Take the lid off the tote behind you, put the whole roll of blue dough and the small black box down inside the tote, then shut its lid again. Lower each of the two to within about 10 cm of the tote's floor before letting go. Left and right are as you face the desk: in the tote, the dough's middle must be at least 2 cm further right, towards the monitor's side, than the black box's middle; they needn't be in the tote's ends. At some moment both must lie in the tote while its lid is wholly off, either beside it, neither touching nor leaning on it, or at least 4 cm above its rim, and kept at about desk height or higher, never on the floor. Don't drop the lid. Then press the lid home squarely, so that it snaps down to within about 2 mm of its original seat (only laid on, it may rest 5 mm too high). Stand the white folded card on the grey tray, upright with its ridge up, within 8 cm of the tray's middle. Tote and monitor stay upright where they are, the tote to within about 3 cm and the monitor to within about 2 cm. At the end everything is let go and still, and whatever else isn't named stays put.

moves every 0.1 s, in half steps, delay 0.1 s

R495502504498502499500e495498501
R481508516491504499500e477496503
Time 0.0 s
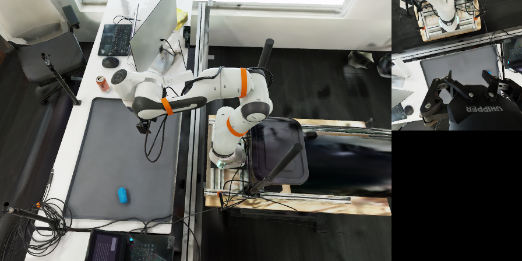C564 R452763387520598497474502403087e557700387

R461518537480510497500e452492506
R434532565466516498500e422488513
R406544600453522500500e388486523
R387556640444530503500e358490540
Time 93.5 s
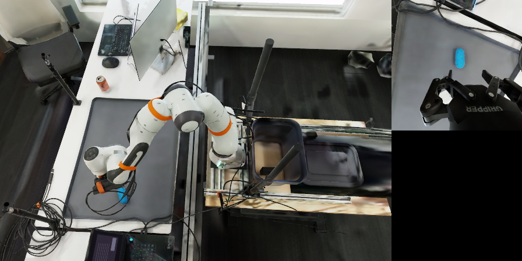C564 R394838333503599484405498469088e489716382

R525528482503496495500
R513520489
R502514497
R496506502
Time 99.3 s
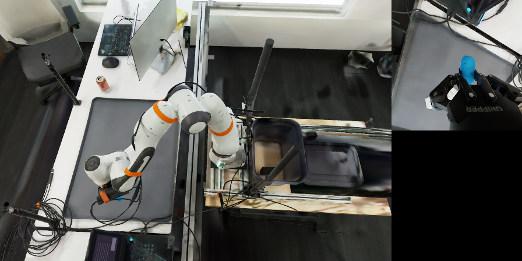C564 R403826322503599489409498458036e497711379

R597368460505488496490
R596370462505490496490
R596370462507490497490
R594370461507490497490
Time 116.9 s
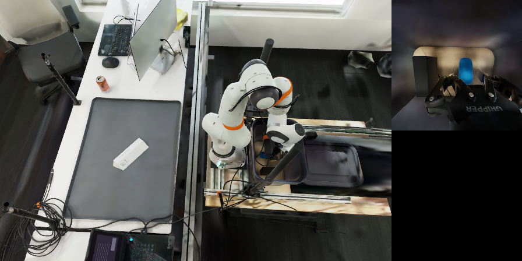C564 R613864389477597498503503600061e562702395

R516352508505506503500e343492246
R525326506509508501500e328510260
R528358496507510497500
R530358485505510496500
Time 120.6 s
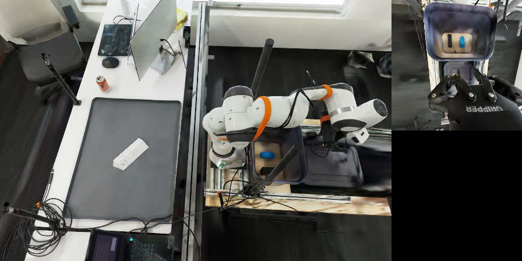C564 R652776373484598511507490599046e543701366

R576498483498504492500e558482601
R603512476495504490500e588484624
R627536467492502490500e620496638
R646566456492500490500e651514641
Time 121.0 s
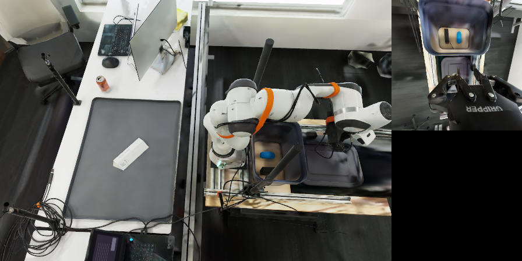C564 R661774373490598516507484599046e550701376

R659600442491500492500e680536628
R666636423492500493500e699562604
R665666406494498494500e709588576
R655694391499498495500e711612542
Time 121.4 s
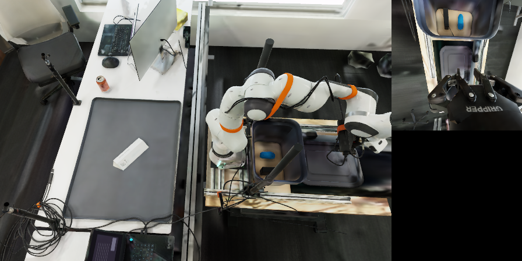C564 R682788368496598518506482598046e570705390

R613652410e657592518
R600662401499500497500e646604495
R589668400503500495500e633612473
R583684391508502491500e628622456
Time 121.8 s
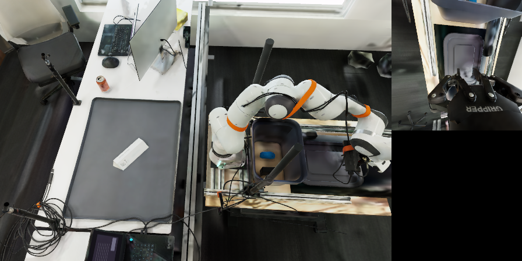C564 R696813356496598521504479598046e592718393

R567696382510504492500e616628444
R550686387507506492500e598622438
R537654405504506493500e574604444
R530606432501504494500e549576457
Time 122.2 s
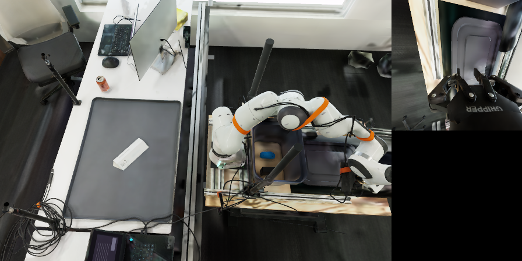C564 R701840342499596528505472596046e606732388

R528554458500504496500e527546472
R526520473498504496500
R521502480498504496500
R515500483498504496500
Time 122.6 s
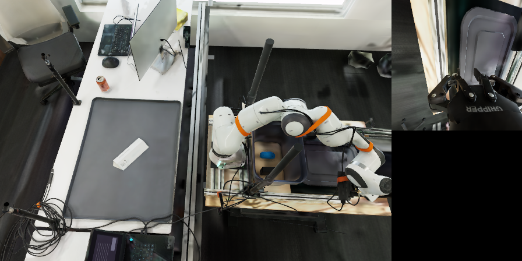C564 R703847339500596528504472596046e610739385

R509502482
R507506481
R506506483
R507506485
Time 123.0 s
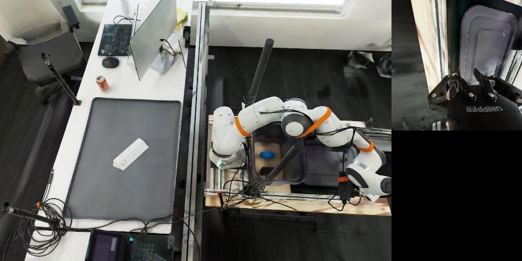C564 R704846338501596528504472596046e610739384

R505504491
R504504498
hold
hold
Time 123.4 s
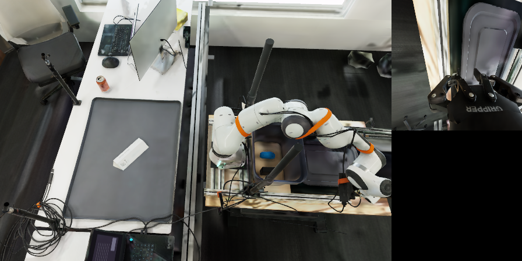C564 R705847337502596528505472596046e611739383

hold
hold
hold
hold
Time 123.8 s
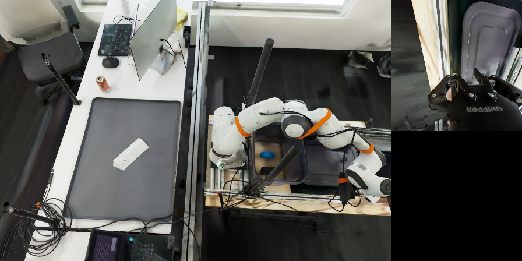C564 R705847337502596528506472596046e611739383

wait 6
R497498498
R497498498
R497498498
hold
hold
hold
hold
R492526514
R485552528498502499500
R485554528
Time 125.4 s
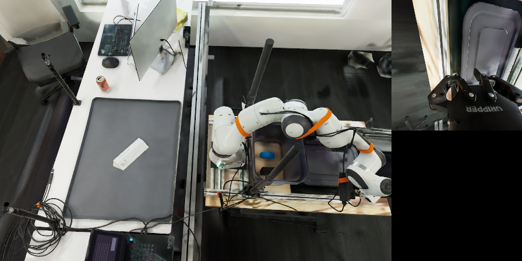C564 R704849337501596526506474596046e611740384

R487560532
R492558533
R498556527503502495500
R502554524504502493500
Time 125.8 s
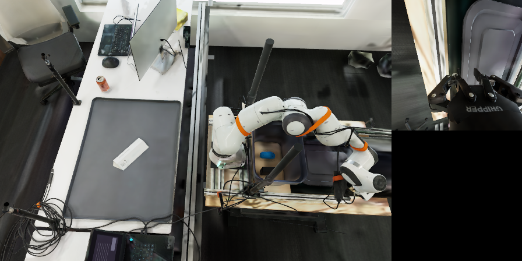C564 R702857341500597524506476597046e612741387

R505544519504502493500
R506534518506500494500
R508526514506500494500
R508522514507500492500e508514510
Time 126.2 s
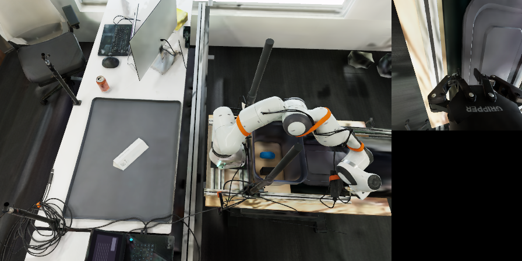C564 R701863343500597524507476597046e613743388

R509522512505500491500e507516511
R507522511504498493500
R506518509503496495500
R506512506503496495500
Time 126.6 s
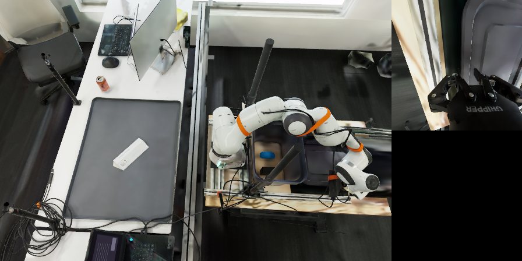C564 R701865344500597525508475597046e613744389

R508508502504496493460
R509504501504498493460
R509504501504498493460
R506506501504498493466
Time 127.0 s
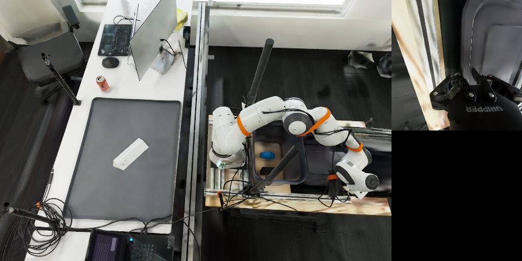C564 R702865344501597524508476597030e614745389

R505508503504498493471
R505508503503498495471
R503508502502498497471
R502508504
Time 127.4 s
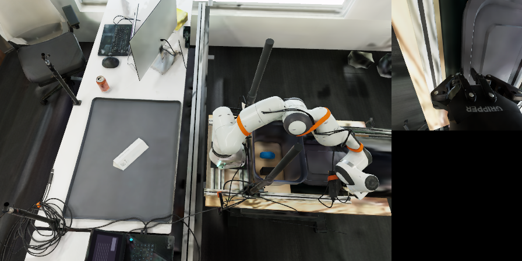C564 R702865344502597525507475596029e614745389

R502508504
R502508504
R501508503
R501494503505500499490
R501478503510500499490
R502464504512500500490
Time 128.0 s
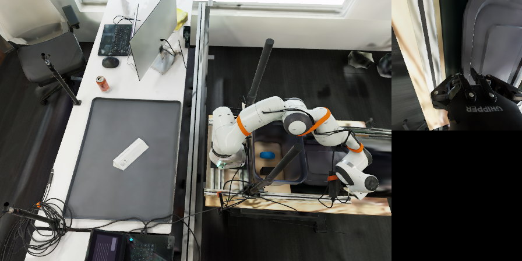C564 R702865344503597526506474596029e614745389

R502450504516500500490
R506420506516498500490
R510394506513498501490
R516358508512498500490
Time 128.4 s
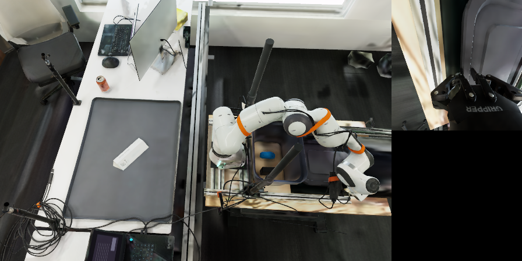C564 R703861343503596529506471596029e613743388

R517332510509500501490
R508360510508500502490
R502354508506502506490
R496352507505500508490
